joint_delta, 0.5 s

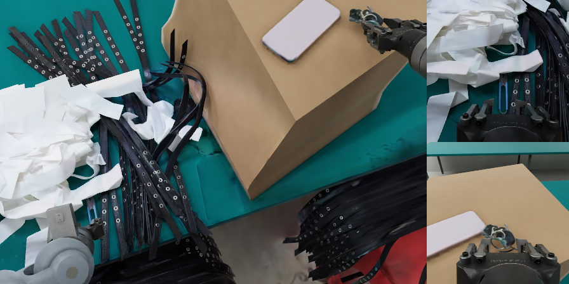R joints 34 36 -55 75 96 -41 11, 773 -318 406, 80 18 -57, 21 -98 -1, 43. L joints -10 -23 67 -117 -124 6 -63, 468 289 84, 49 13 -86, 25 -97 0, 37. Camera 180 3 1125, 43 0 -90, -1 -100 0

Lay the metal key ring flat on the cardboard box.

R521507414462507558458457 L501500499500500500500499
